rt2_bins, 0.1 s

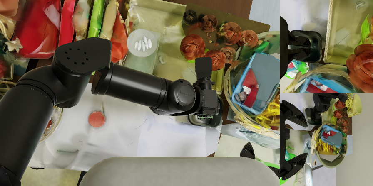R 251 -301 197, 66 -1 -75, -2 -100 -1, 92. L 338 -143 52, 10 -23 -97, 23 -94 25, 1. Camera 161 43 955, 19 5 -98, 27 -96 0

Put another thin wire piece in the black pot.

0 128 128 128 128 128 128 0 128 128 127 128 128 128 211
